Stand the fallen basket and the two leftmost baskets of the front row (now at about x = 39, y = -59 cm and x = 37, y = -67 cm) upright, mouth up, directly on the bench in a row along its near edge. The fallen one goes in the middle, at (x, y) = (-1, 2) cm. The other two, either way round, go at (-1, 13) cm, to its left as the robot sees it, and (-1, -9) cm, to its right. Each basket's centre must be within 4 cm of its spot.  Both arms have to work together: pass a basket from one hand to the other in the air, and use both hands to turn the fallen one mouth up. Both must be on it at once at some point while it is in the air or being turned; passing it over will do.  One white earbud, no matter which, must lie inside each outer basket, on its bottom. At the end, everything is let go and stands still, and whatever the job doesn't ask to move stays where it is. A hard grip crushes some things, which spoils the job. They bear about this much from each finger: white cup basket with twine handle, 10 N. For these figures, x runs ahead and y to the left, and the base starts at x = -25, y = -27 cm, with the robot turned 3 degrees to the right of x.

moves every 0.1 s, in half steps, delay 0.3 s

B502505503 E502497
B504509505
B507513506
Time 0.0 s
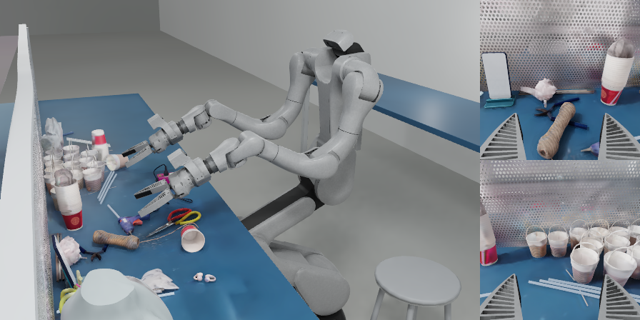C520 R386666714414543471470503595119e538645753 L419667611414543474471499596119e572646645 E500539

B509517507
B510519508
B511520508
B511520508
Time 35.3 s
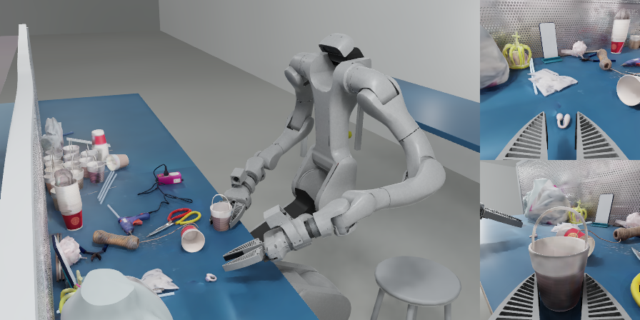C520 R483694635463523410408503539063e573648770 L490686559410543500500502600043e642631596 E500539

L500502504
L500502504
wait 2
R500500500500500500524
R500500500500500500524
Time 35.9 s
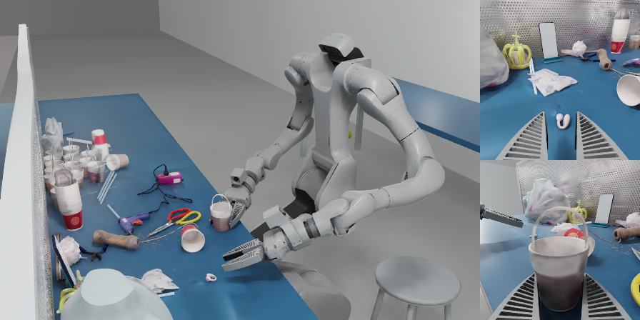C520 R483694635463523410408503539063e573648770 L490686559410543500500502600043e642631596 E500539

R509492519500500500513
R515484538
R525470556
R531460565
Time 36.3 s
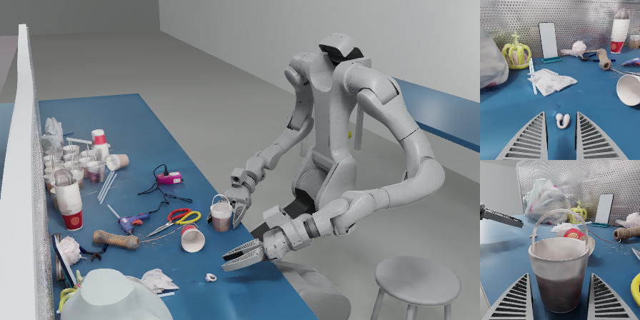C520 R484693636463523410408503539085e574646772 L490686559410543500500502600043e642631596 E500539

R528430544
R519404520
R491402524501508498500
R472414536501516498500
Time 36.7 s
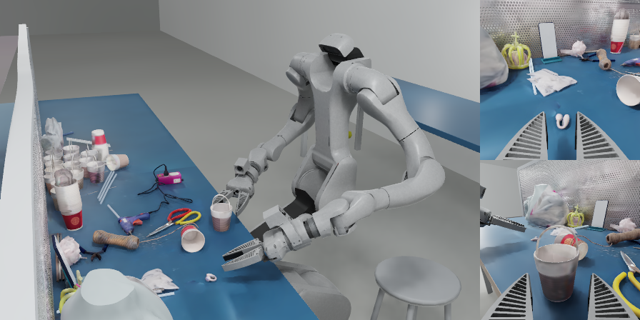C520 R487685645463522410408502539085e577641779 L490686559410543500500502600043e642631596 E500539

R463456542504520497500
R455490545504522497500
R447504548502524496500
R442502548502524496500
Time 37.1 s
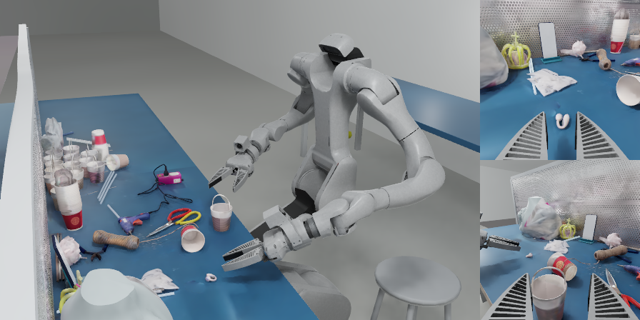C520 R482666652455523414412502547085e581635786 L490686559410543500500502600043e642631596 E500539

R441504550502524496500
R442504548501524498500e523510475
R442506548501524498500e522512473
R439506551501526498500
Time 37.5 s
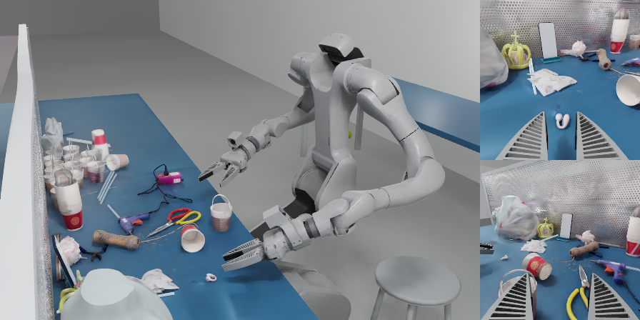C520 R471666661442524422421503561085e585635784 L490686559410543500501502600043e642631596 E500539

R437504550503526499500
R437504550503524499500
R437502550503524499500
R437502550501524498500
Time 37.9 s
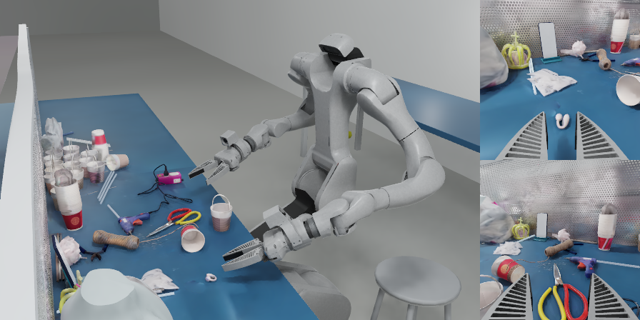C520 R459668671430526434432504573085e587638779 L490686559410543500501502600043e642631596 E500539

R438502548501524498500
R438504548501526498500
R440504549501524498500
R440504547501524498500
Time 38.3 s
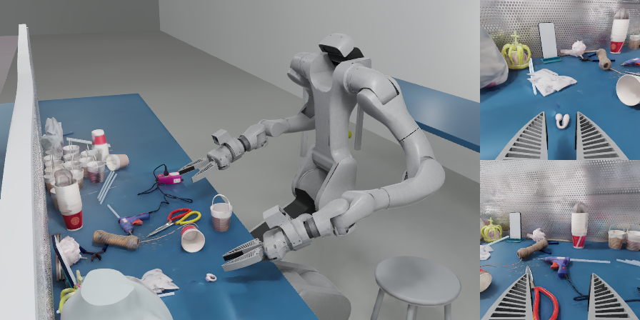C520 R447668680420527446445504583085e587641773 L490686559410543500501502600043e642631596 E500539

R440504549503524499500
R440502547501524498500
R440504547501524498500e476526447
R439502546501524498500
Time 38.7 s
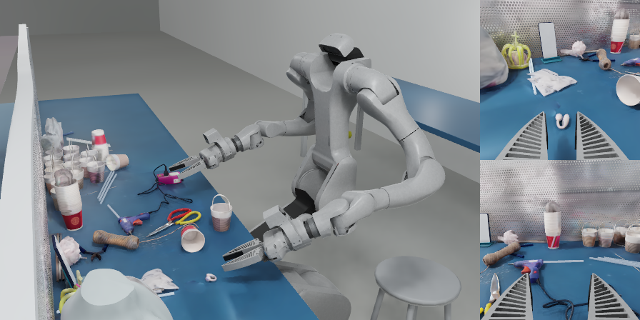C520 R435669690412528461460503592085e584646766 L490686559410543500501502600043e642631596 E500539

R440502549501524498500
R439500551503524499500
R439502551503526499500
R439500551501526498500
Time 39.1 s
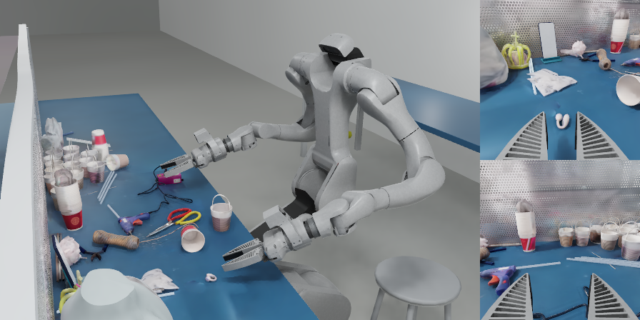C520 R424670698408530475475503597085e578650756 L490686559410543500501502600043e642631596 E500539

R440502547501524498500
R440500549503524499500
R440500549503524499500
R440500549501524498500
